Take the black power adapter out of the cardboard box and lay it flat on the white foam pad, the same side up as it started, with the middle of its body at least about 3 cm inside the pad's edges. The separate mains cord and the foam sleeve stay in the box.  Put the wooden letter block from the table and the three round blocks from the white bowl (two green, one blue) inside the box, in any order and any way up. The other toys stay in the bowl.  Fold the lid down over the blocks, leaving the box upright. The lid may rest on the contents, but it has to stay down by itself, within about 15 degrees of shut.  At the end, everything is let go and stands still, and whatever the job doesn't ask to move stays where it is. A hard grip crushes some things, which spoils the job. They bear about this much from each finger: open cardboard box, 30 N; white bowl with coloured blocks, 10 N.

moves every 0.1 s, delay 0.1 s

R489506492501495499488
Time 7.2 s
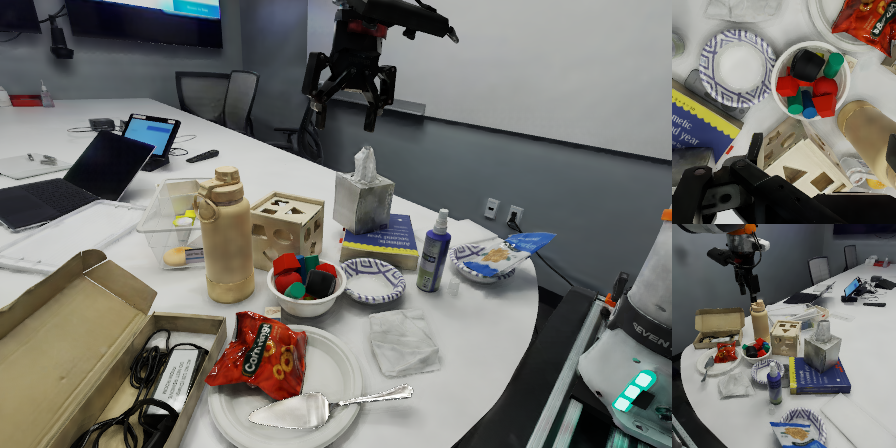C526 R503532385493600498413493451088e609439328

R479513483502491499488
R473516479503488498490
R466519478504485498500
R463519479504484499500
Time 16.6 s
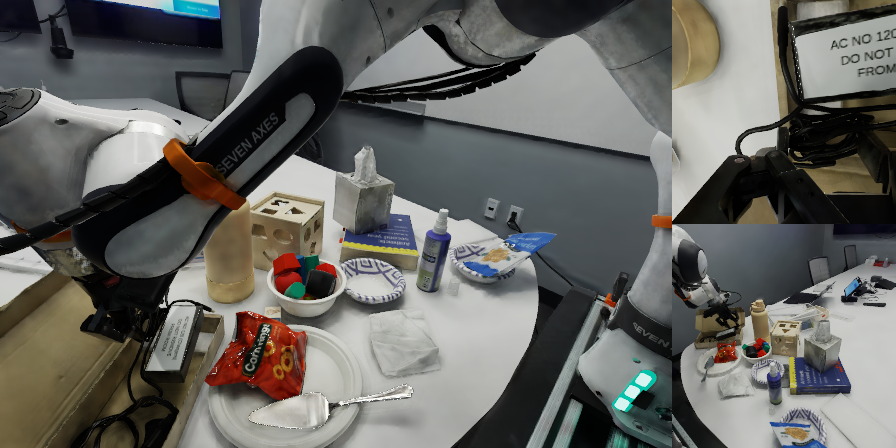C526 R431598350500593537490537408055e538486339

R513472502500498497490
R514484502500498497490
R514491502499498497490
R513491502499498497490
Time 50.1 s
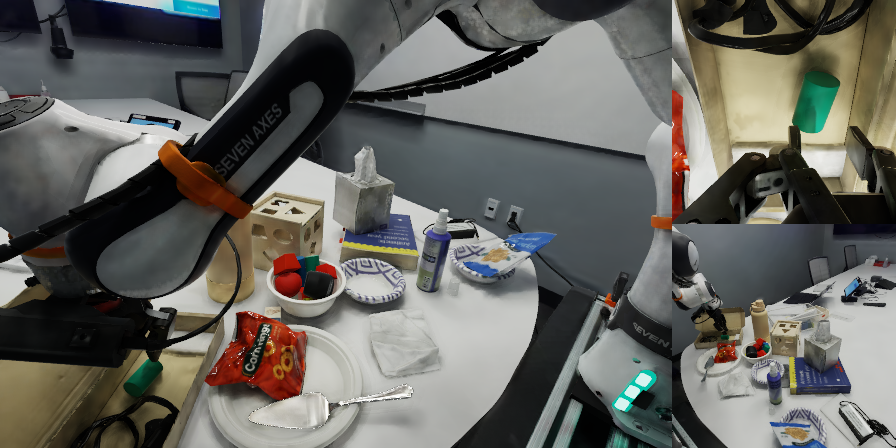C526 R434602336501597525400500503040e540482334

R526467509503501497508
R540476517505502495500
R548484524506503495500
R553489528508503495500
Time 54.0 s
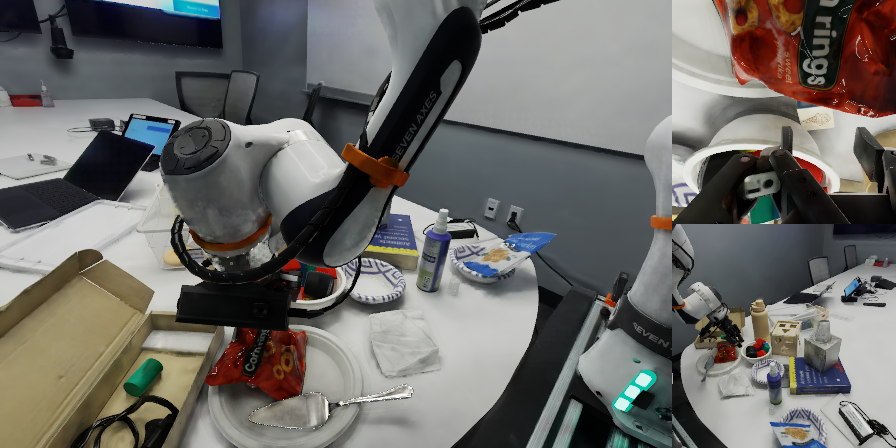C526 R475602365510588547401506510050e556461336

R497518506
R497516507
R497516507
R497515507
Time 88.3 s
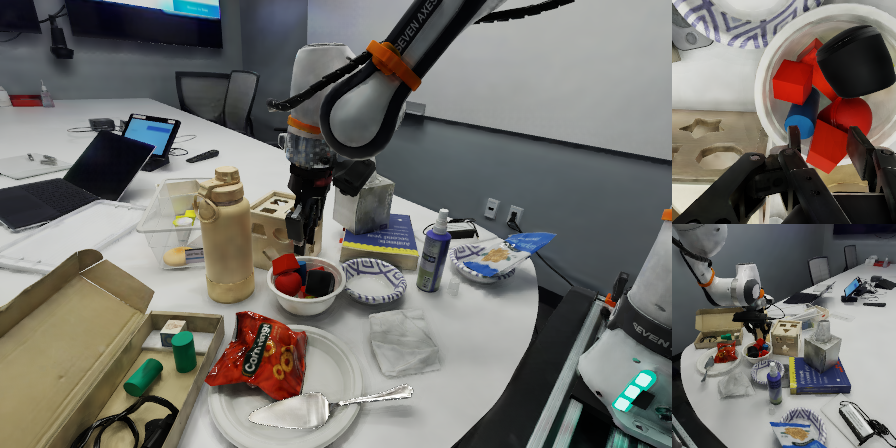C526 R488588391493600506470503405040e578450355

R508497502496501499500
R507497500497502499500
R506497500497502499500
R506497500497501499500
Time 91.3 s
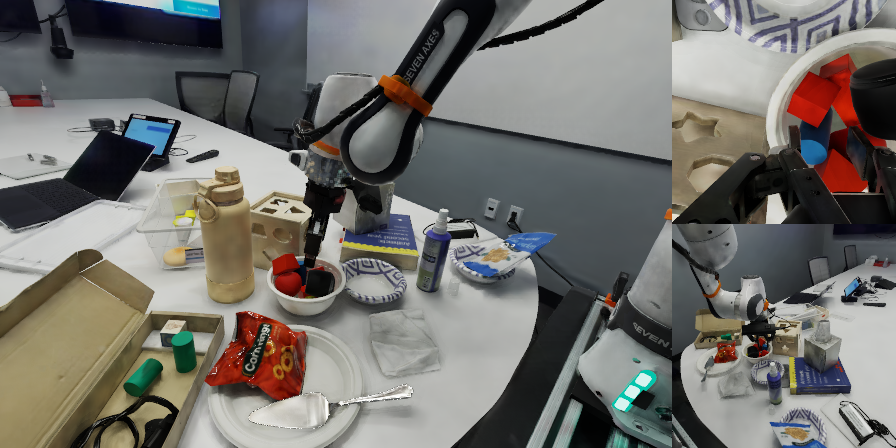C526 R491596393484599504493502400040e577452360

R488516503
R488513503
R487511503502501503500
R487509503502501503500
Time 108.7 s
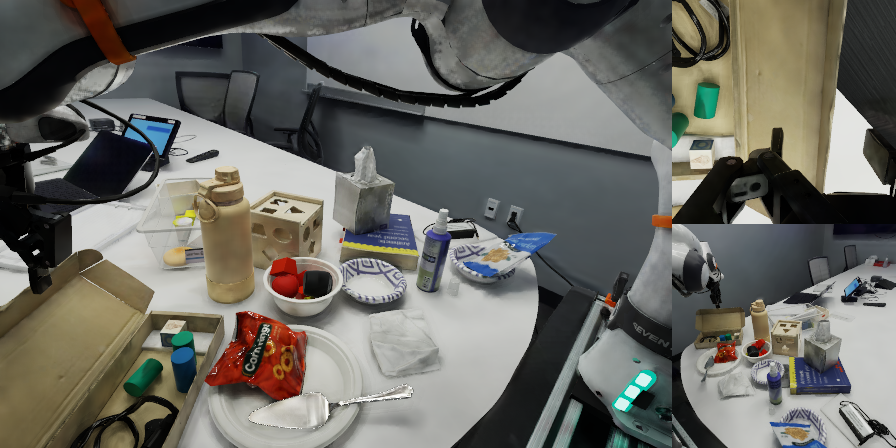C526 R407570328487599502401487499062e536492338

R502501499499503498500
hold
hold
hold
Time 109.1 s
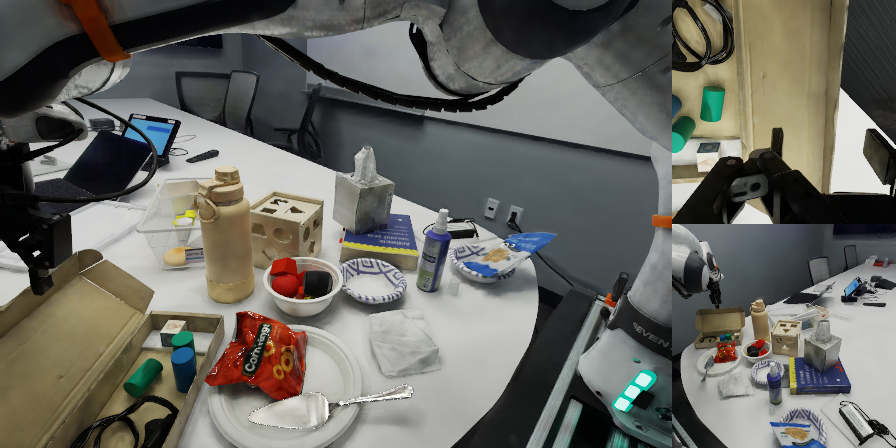C526 R408570328489599501401489501062e535493337

hold
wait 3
R499509500
R498519500
R497528500
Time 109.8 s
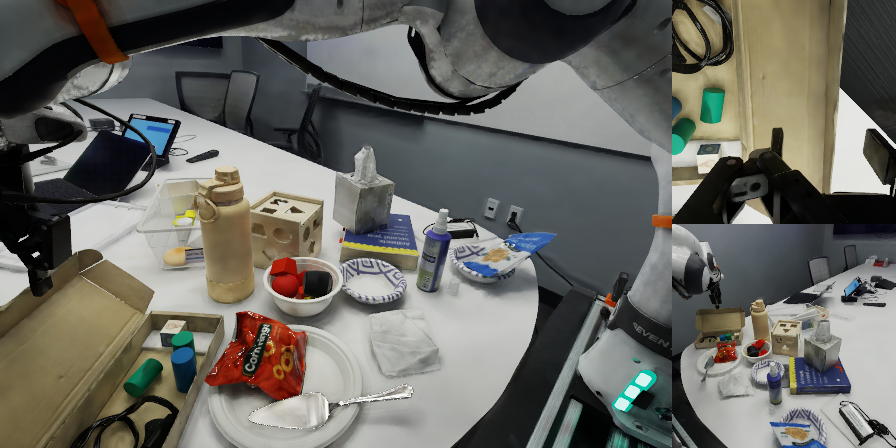C526 R408571328489599501401489502062e535494337

R495533500
R493533501
R492531502501499503500
R492528503502499503500
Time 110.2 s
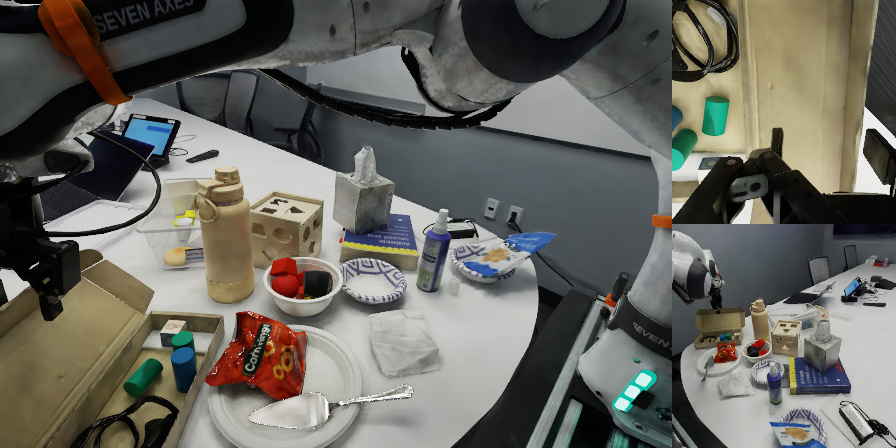C526 R409580327492600500400492502062e534498337

R492525504502499503500
R492521504502499503500
R492518504502499503500
R492514504502499503500
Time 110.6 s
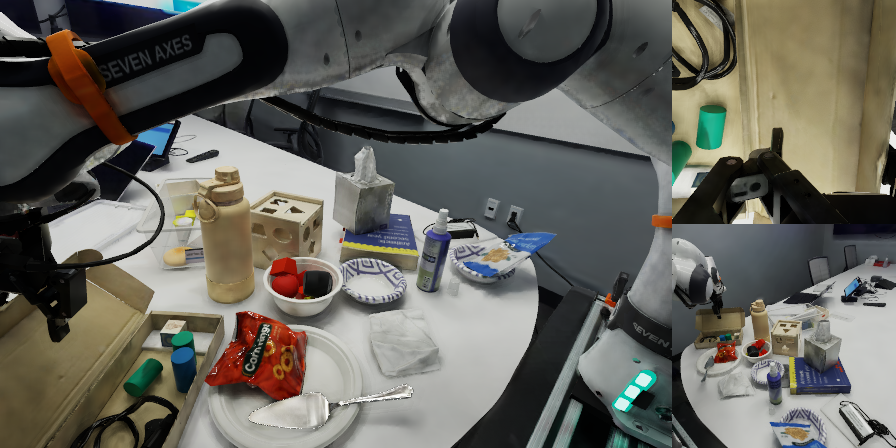C526 R409588327493600499400493502062e533501337

R492511504502499503500
R492507504503499504500
R492504504503499504500
R498503504503499501500
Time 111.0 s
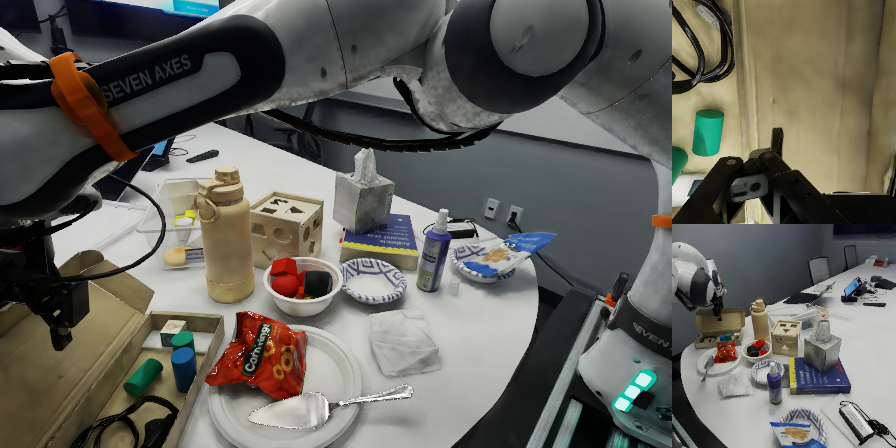C526 R408591327493600499400493502062e532503337

R505503504502499498500
R509498505502499497500
R512493505502499496500
R514488504502499495500
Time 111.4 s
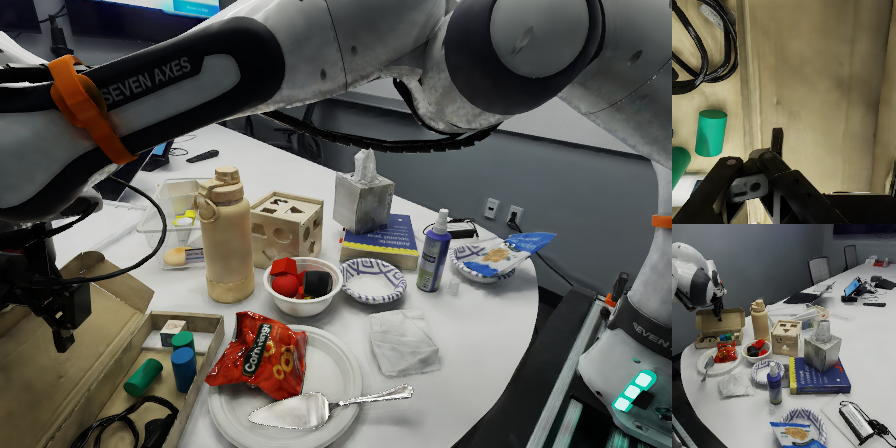C526 R409591327494600500400494502062e532503337

R517484503502499494500
R519482502501499494500
R520481502501499494500
R525480501500499493500
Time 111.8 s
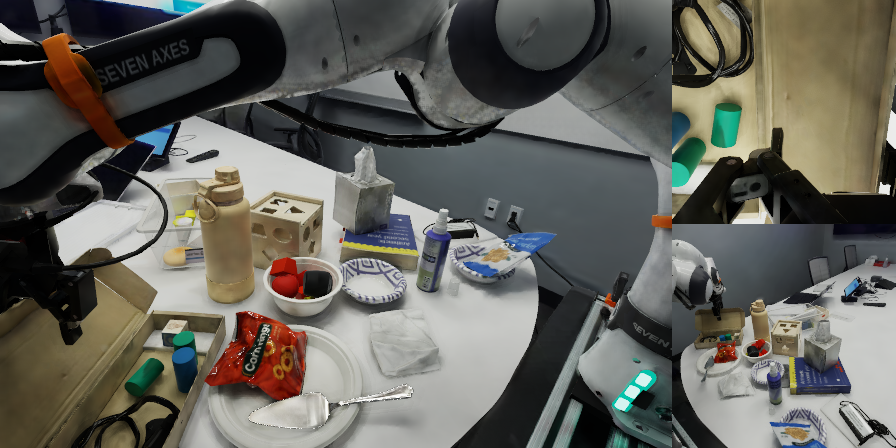C526 R413588327499600501400499502062e533502337

R529480501500499492500
R540480500500498491500
R549480500500498490500
R546484501500499491500
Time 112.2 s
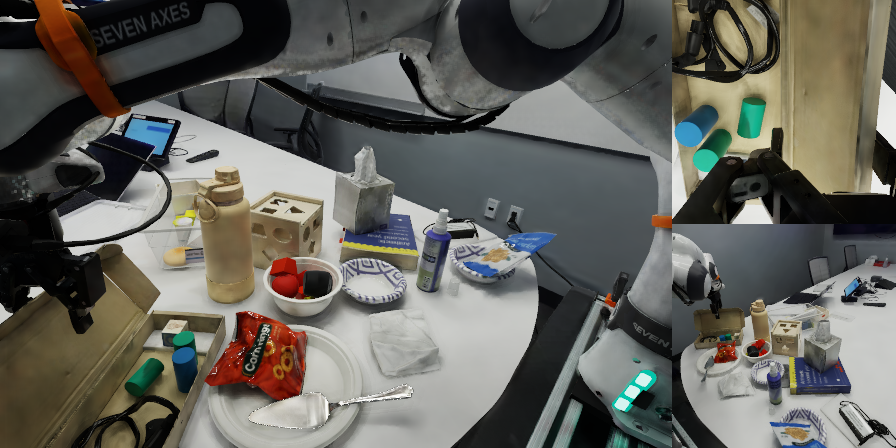C526 R418584327505600501400505502062e534497337

R552490503500499492513
R557496503500499493513
R560499503500500493511
R561505503500500494514
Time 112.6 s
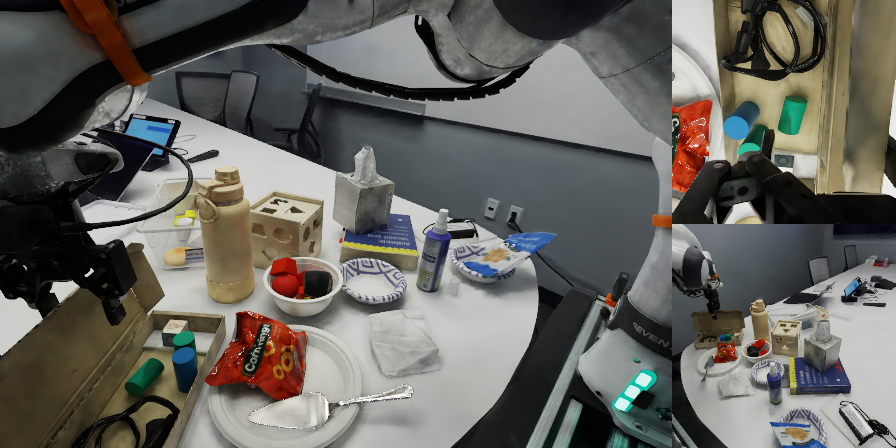C526 R429582326514599501401514501075e538488339

R560511503500500495513
R557514502500500496511
R553518502499501496500
R548519502499501496500
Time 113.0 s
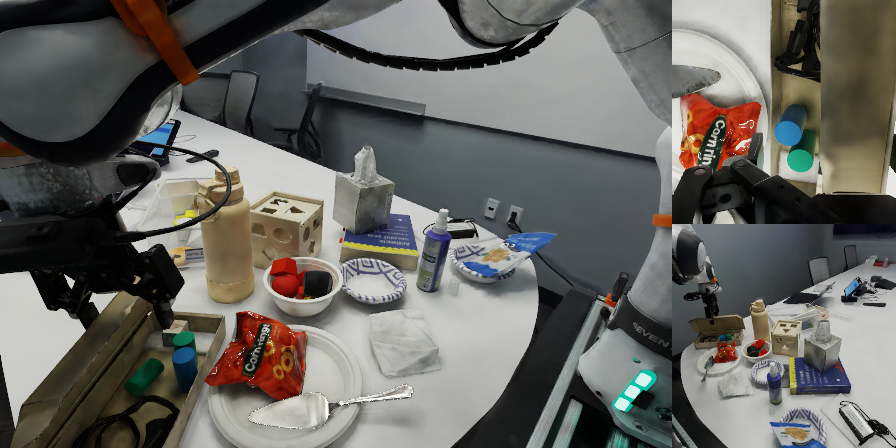C526 R443585326521598501402521500088e542479341

R536513503
R529514503500501499500
R525514503500501499500
R521511503
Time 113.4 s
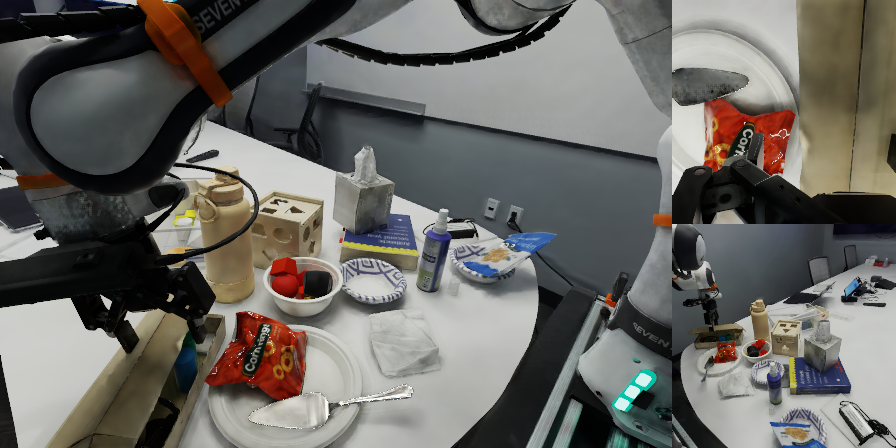C526 R452591326526597501403526501088e544476342

R518511503
R515511504499500501500
R514510504500500501500
R511507505
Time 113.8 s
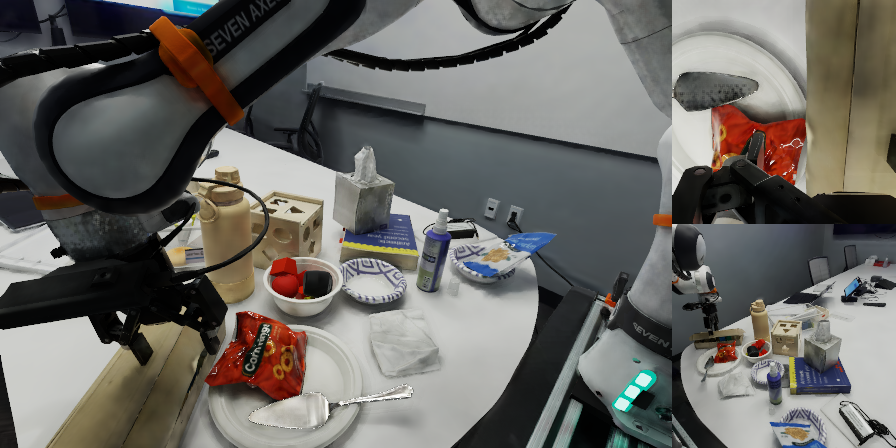C526 R455595325528596501404528501088e544476342

R509507505500501501500
R508508505
R508510505500501501500
R508511505
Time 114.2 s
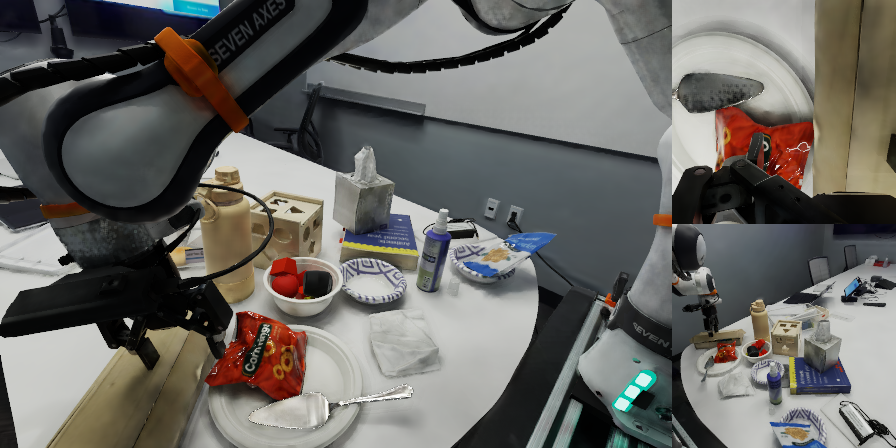C526 R457596325529596501404529501088e544476342

R507511504
R505509504
R504507504
R503506505
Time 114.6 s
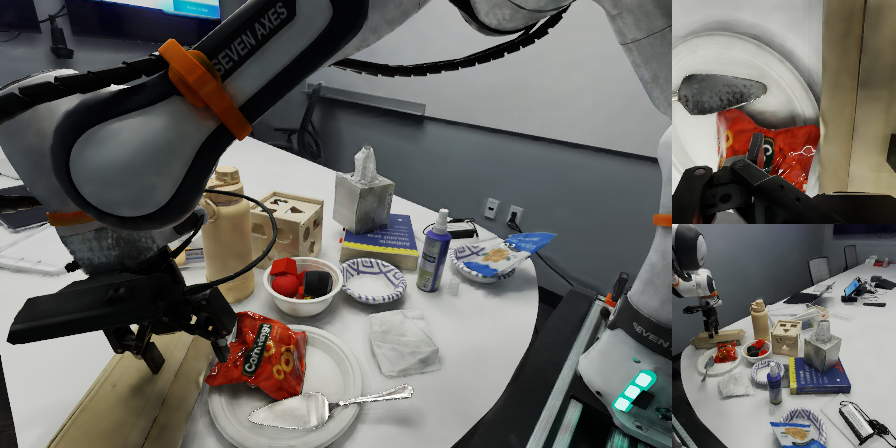C526 R458598325530595501405530501088e544477342

R503505505
R503505505
R504503504
R504501503
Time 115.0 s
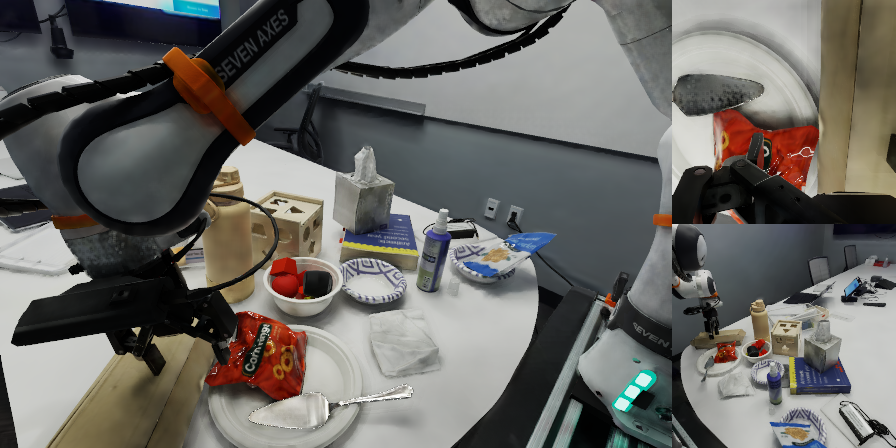C526 R458599326529596501404529501088e544477343

R504500503
R505500502
R504500502
R504500501
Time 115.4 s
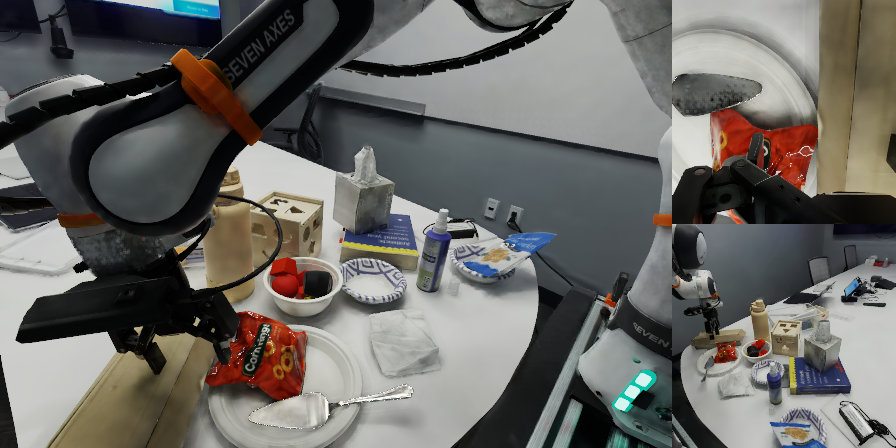C526 R458599326527596501404527501088e545476343

R503500500
R502500500
hold
hold
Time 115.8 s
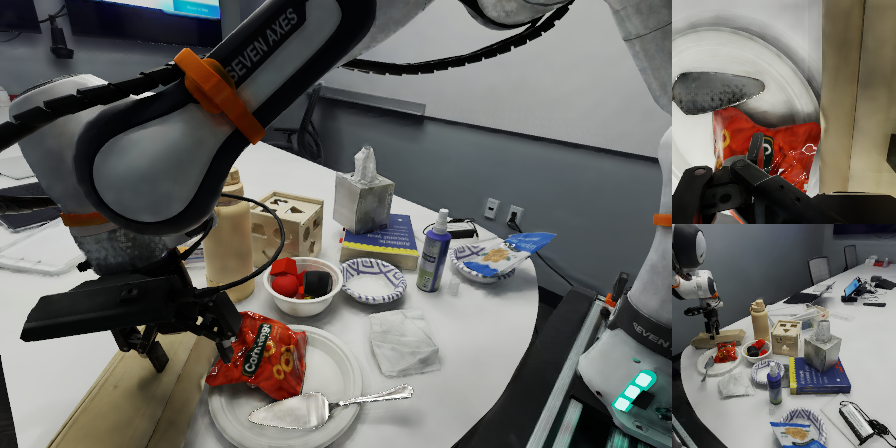C526 R459599327527596501404527502088e545475343

R498488499
R495476499
R500457500
R505440500
R510432499
R516431498
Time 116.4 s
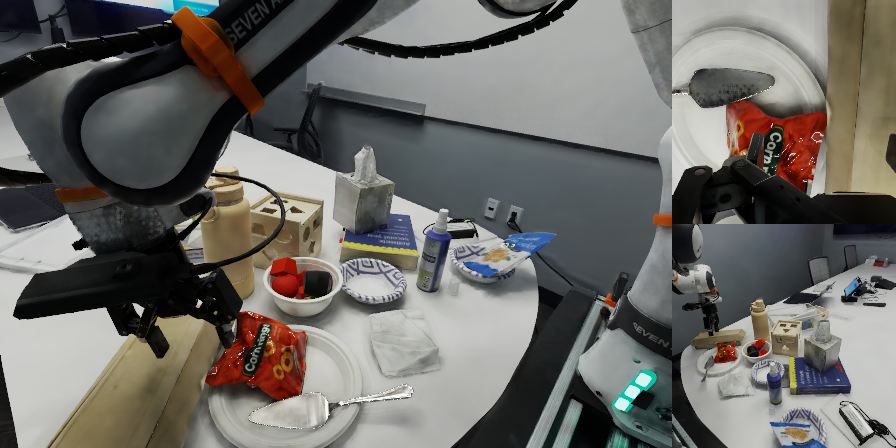C526 R460591327528596501404528503088e548471342

R516447498499497499500
R513463498499497499500
R507480498498497499500
R503490497498497500500
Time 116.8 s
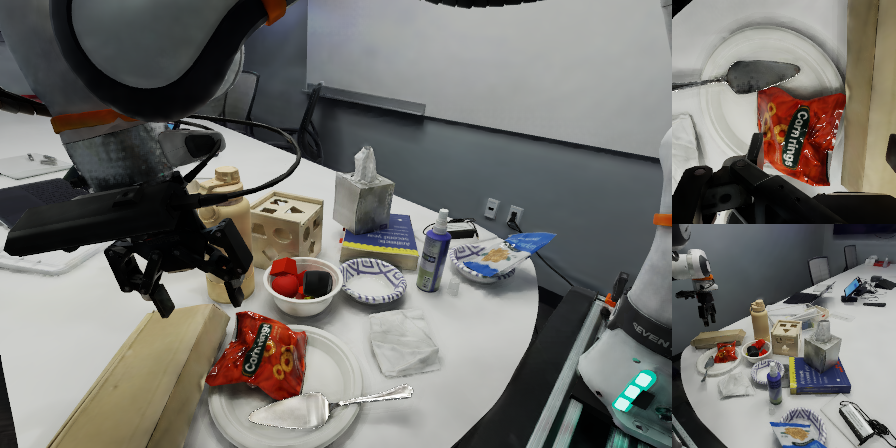C526 R464576327528596501404528504088e555463341

R500494497498497500500
R498494497498497500500
R496492497498497501500
R495492497498497501500
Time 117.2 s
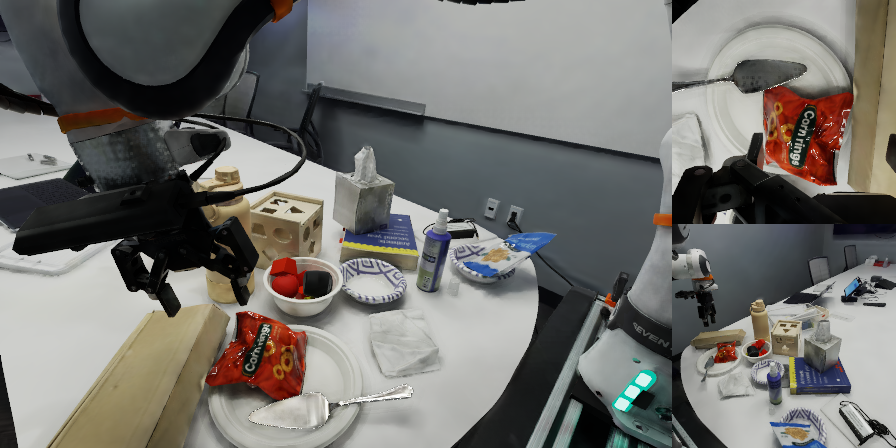C526 R465576328529596501404529504088e555462341

R495492497498497501500
R496494498
R497496499
R498498500
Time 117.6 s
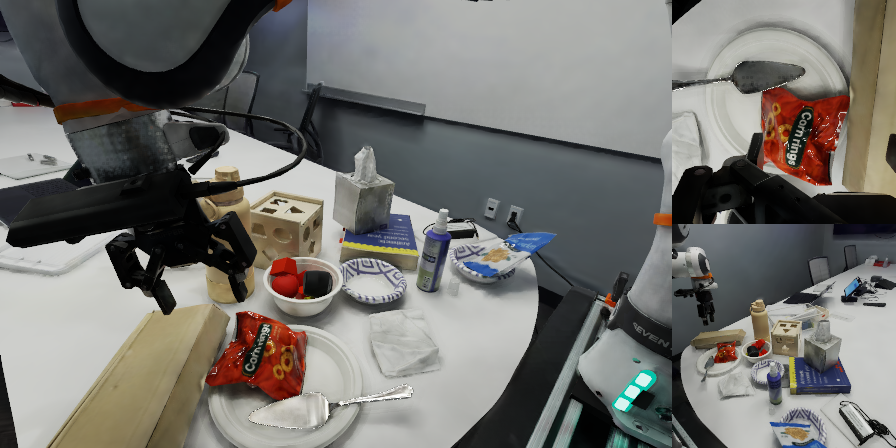C526 R464574327528596500404528501088e556462341

hold
hold
hold
hold
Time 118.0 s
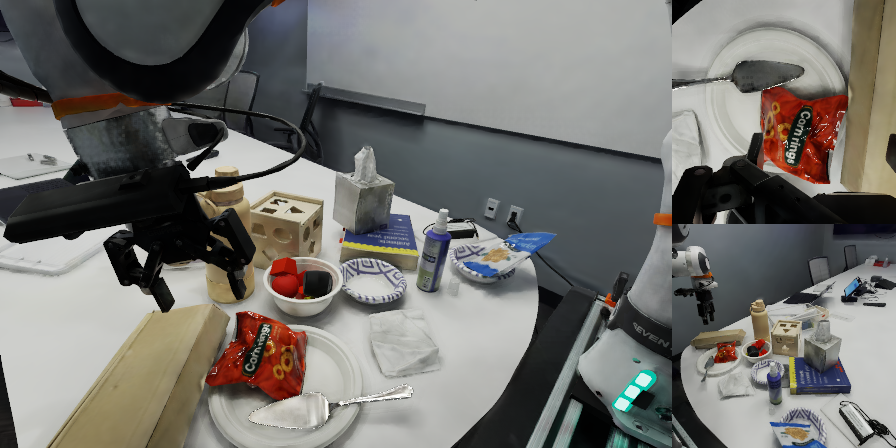C526 R464574327528596500404528501088e556462341

R499502499
R499502499
R499502499
R499502499
R499502499
R499502499
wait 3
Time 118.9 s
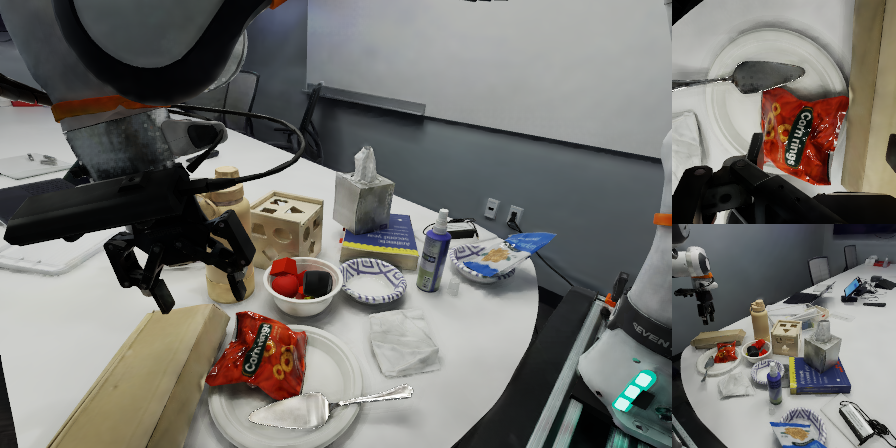C526 R464574327528596500404528501088e556462341

hold
hold
hold
hold
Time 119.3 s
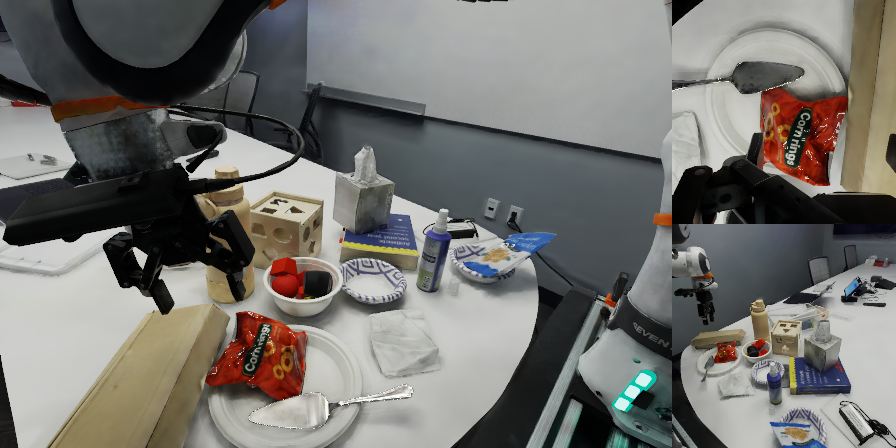C526 R464574327528596500404528501088e556462341

done
